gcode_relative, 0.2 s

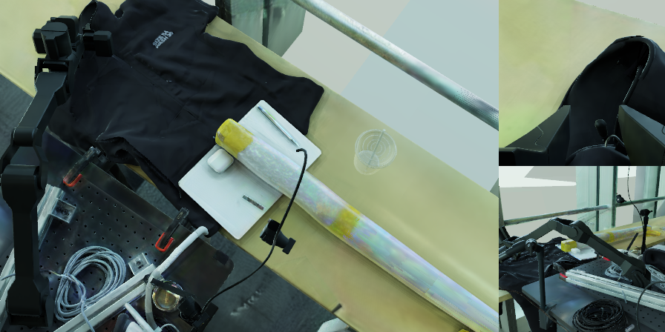R 585 379 65, 72 49 -49, 56 -83 -1, 31. Camera 224 -410 1405, 23 17 -96, 59 -81 0

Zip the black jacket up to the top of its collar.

G91 G1 X-4.5 Y-3.3 Z5.0 A0.2 B0.1 C0.6 S36.1
